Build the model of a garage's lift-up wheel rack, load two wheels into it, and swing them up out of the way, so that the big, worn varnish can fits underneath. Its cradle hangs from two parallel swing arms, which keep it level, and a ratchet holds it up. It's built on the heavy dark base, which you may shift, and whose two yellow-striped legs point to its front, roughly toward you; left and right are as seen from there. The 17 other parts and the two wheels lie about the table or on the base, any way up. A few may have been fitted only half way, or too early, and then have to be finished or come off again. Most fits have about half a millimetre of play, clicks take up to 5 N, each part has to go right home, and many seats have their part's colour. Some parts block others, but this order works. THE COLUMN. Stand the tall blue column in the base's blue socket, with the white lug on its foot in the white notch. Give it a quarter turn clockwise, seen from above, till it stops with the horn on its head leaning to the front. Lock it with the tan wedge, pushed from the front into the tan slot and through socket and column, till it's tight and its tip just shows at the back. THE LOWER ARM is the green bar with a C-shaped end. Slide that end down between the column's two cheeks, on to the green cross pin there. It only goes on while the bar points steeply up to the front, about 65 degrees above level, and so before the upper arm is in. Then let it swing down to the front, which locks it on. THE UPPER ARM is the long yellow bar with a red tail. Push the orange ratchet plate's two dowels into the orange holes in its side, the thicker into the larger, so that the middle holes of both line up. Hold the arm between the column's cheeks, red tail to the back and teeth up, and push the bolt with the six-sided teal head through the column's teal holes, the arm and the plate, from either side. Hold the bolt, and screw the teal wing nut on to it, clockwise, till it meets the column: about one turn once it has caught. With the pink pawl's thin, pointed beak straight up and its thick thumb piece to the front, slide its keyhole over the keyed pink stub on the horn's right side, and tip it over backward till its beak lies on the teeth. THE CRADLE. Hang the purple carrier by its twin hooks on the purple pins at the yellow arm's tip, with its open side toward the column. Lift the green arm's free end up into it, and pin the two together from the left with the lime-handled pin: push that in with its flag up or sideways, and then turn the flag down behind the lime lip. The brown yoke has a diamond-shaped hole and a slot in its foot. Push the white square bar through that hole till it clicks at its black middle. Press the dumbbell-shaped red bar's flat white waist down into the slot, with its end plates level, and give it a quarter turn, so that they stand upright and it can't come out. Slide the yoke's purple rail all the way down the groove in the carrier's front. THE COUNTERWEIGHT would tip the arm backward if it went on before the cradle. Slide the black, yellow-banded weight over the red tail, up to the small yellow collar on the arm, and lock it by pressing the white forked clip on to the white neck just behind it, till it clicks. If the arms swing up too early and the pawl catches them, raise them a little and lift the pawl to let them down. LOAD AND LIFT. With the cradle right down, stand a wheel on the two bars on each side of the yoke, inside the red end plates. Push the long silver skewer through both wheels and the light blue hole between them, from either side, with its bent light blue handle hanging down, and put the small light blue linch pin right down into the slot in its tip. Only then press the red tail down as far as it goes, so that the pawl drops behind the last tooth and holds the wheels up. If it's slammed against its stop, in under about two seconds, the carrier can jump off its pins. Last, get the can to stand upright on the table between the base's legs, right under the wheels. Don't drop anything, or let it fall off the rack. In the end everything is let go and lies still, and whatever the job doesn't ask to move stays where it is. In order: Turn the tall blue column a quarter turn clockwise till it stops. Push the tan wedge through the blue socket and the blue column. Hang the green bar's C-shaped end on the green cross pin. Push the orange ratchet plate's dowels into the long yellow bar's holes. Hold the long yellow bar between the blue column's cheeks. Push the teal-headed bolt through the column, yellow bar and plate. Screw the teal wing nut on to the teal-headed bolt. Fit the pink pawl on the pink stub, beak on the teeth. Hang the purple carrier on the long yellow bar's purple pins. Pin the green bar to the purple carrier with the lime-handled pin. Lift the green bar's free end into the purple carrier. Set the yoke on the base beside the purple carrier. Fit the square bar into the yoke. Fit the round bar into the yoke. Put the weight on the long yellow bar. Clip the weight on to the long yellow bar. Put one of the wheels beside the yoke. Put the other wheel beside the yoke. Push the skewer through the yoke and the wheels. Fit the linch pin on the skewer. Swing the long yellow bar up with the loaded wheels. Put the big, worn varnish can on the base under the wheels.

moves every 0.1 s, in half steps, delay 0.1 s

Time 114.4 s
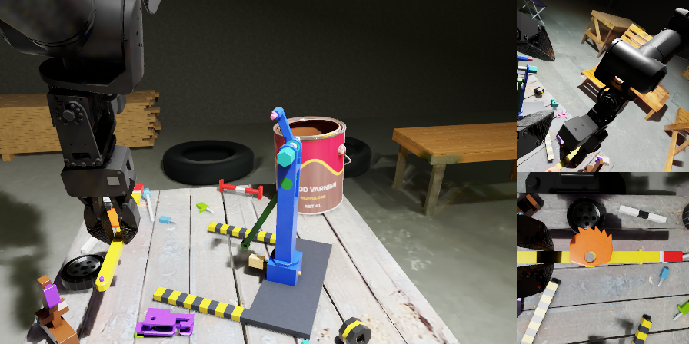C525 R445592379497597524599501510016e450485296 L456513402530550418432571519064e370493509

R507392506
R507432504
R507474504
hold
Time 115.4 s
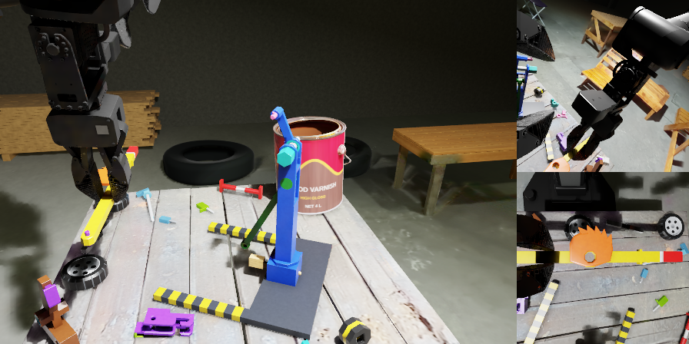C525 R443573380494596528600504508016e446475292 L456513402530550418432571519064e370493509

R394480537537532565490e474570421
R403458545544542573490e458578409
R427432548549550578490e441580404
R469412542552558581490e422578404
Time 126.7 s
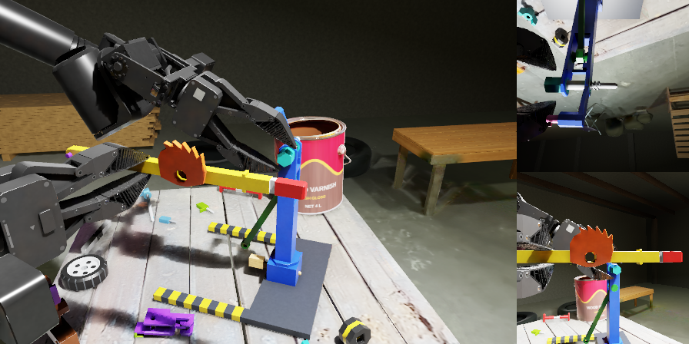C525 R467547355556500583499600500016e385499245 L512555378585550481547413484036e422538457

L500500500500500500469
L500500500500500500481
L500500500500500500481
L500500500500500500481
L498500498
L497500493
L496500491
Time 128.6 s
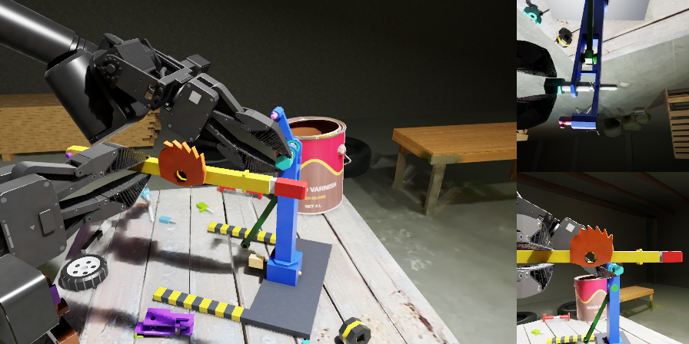C525 R467547355556500583499600500016e385499245 L511555374585550482548413485021e423538453

hold
L497500493
hold
hold
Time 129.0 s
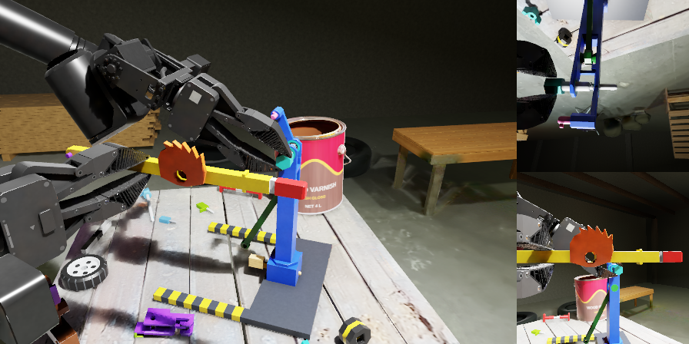C525 R467547355556500583499600500016e385499245 L511555375585550483548413485021e423538453

hold
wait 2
L498500500500504500490
L496500499500506500490
L498500500
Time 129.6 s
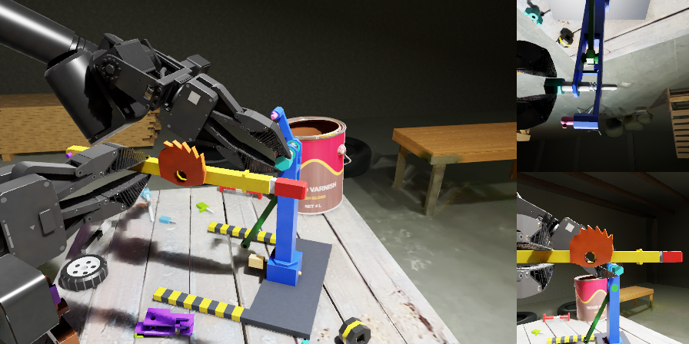C525 R467547355556500583499600500016e385499245 L511555374585550481547413484021e423538454

L499500496
L497498493
L496500491
L497500493
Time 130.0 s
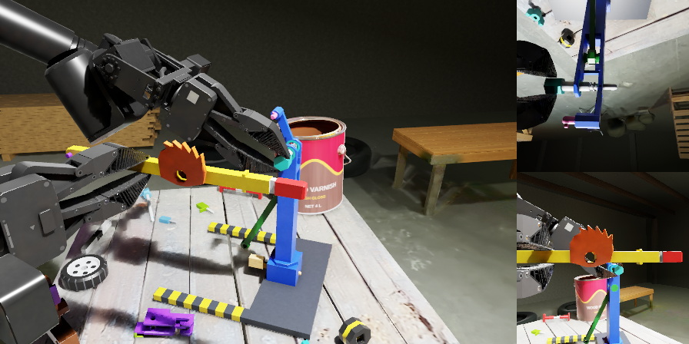C525 R467547355556500583499600500016e385499245 L511555374584550480547413484021e423538454

L498500491
L497500493
L498500491
L497500493
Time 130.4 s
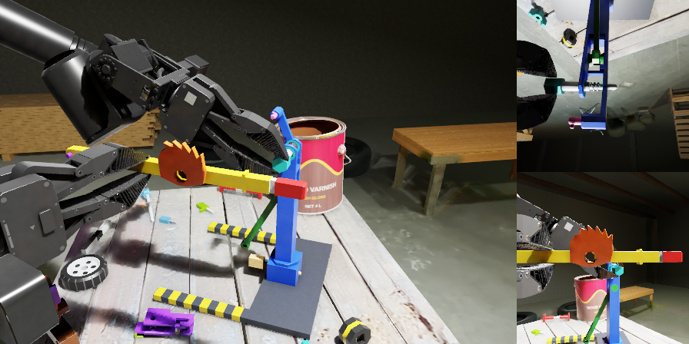C525 R467547355556500583499600500016e385499245 L510555372584550480547413484021e423538453

L497500493
L498500491
L498500491
L497500493
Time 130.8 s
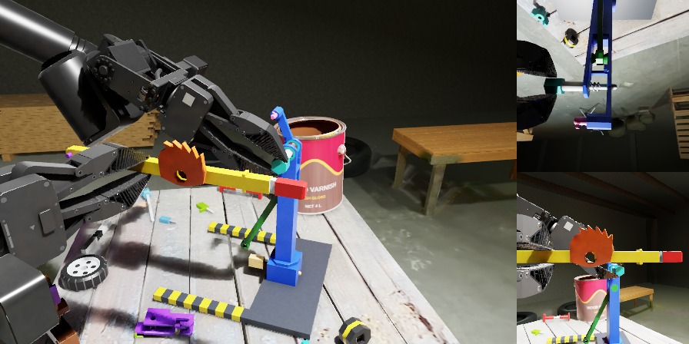C525 R467547355556500583499600500016e385499245 L510555371584550480547413484021e424538452

L497500493
L498500491
L498500491
L499500494
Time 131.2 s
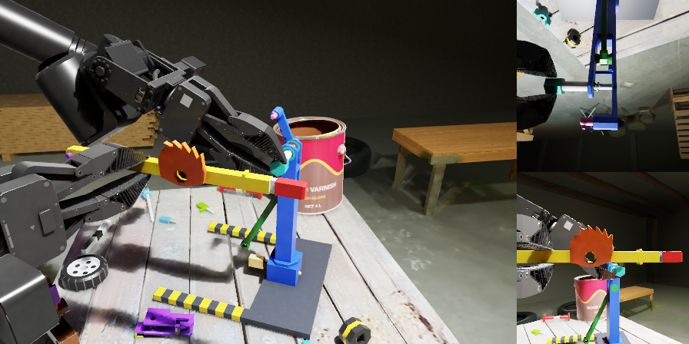C525 R467547355556500583499600500016e385499245 L509555369584550480547413484021e424538450

L497498493e495510493
L497498493e496510491
L496502489
L497500493
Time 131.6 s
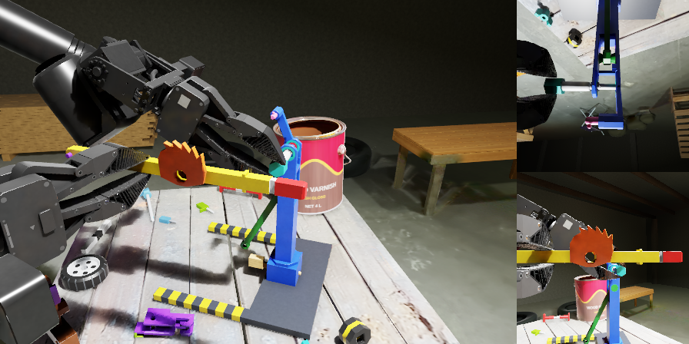C525 R467547355556500583499600500016e385499245 L509555368585550481547413484021e424539449

L497500493
L498502491
L496502489
L497502493
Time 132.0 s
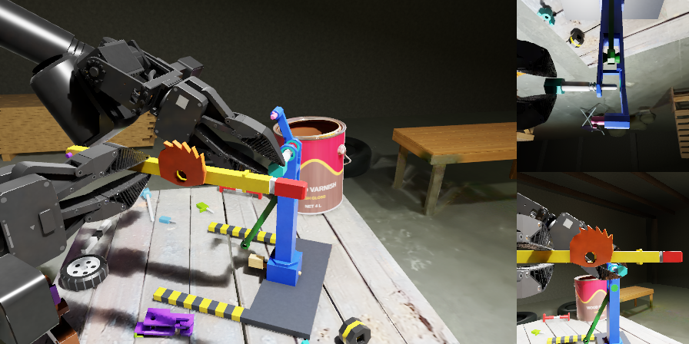C525 R467547355556500583499600500016e385499245 L508555367585550480547413484021e424539448

L497502493
L497500493
L496500491
L499500494e495510493
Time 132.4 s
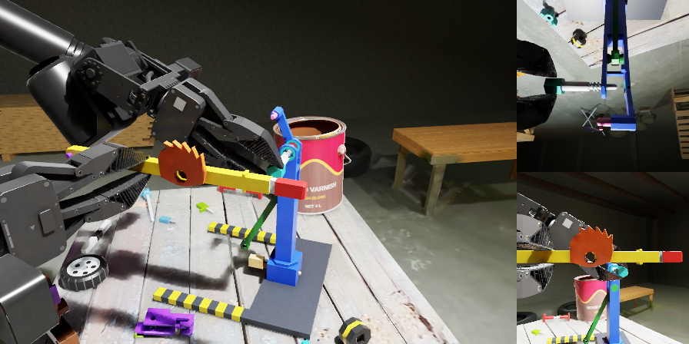C525 R467547355556500583499600500016e385499245 L508555365584550480547413484021e424539446

L499500494e493510492
L497502493
L496500491
L497500493
